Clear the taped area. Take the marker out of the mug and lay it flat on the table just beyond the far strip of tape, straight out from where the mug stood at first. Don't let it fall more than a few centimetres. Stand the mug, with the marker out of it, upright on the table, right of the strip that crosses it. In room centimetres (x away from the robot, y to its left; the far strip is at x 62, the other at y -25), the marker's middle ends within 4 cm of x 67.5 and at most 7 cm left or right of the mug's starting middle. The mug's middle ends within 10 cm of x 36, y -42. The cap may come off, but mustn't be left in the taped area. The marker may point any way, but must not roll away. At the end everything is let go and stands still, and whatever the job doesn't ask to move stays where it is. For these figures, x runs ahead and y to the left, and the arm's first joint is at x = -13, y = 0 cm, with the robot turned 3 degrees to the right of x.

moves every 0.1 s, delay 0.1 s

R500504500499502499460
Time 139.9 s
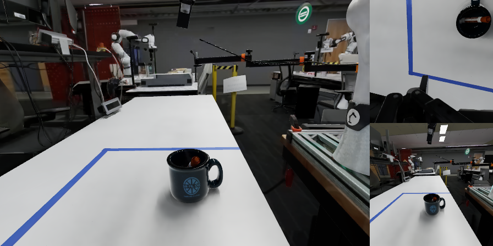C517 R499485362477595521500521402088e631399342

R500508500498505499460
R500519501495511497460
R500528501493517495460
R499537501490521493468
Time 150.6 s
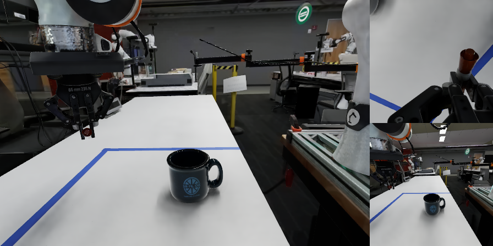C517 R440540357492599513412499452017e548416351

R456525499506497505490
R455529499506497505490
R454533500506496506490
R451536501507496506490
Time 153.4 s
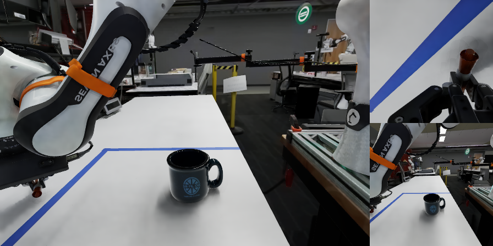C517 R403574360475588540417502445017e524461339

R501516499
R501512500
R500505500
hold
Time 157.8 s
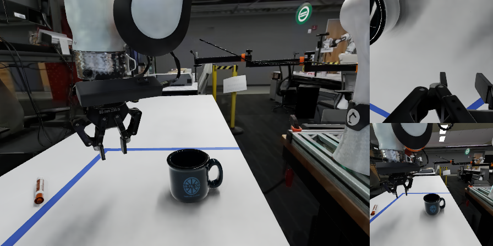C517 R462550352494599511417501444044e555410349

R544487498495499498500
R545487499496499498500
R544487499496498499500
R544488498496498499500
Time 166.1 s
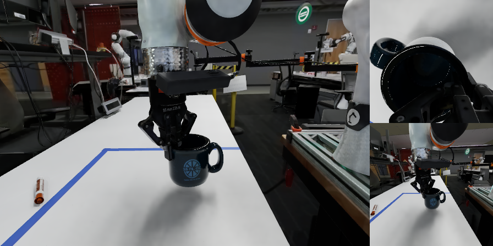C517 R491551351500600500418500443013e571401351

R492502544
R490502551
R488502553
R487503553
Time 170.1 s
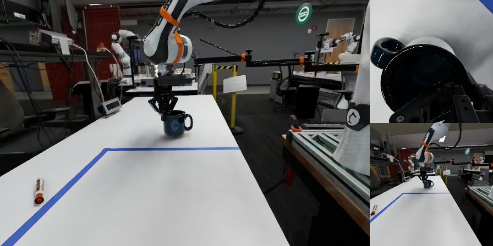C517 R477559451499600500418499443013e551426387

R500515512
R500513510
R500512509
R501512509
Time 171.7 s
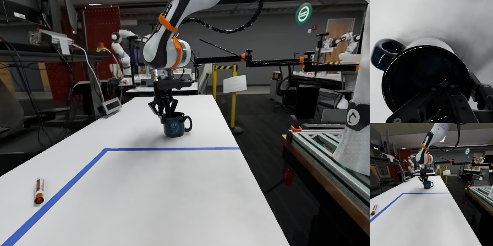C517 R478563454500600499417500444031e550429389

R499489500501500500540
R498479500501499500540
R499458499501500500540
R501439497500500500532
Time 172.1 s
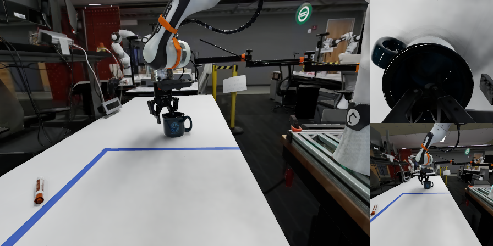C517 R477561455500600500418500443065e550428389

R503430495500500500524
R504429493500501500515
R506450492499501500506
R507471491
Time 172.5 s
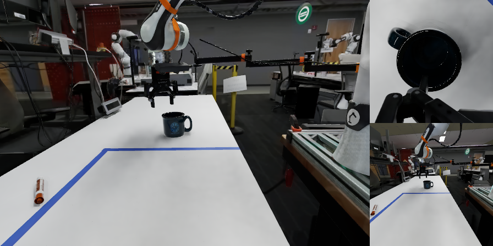C517 R476543456499600500418499443088e554422386

R507489491
R507497492
R507499492
R506498492
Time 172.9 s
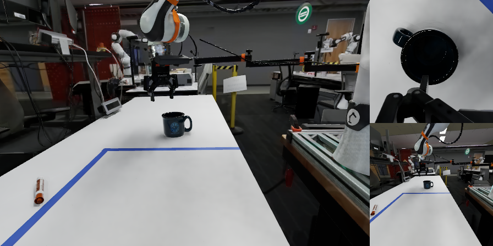C517 R476541456500600500418500443088e556420385

R505497493
R503495494
R502494496
R501495498
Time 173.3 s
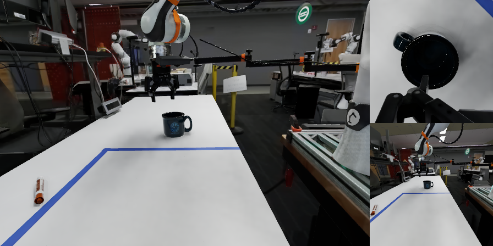C517 R477540454500600499418500443088e556419384

R501497499
hold
hold
R499502501
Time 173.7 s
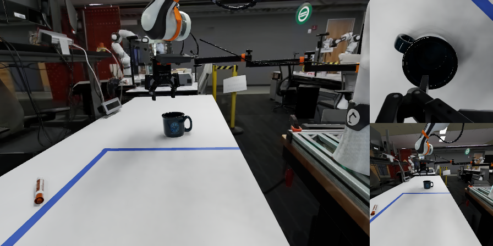C517 R478539454500600499418499443088e557418384

R498502502
R498502502
R498502502
R498502502
R498502502
R498501502
R498501502
R498501502
R498502502
R498502502
R498501502
R498501502
R498501502
R498501502
R498500501
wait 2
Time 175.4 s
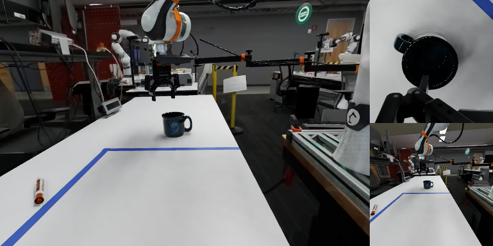C517 R477540454500600500418499443088e557419384

hold
hold
hold
hold
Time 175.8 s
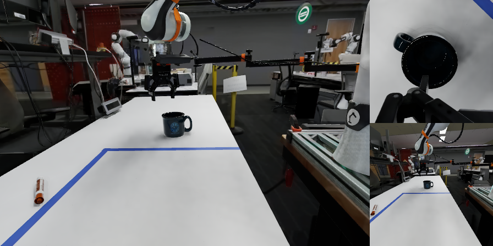C517 R477540454500600500418499443088e557419384

done
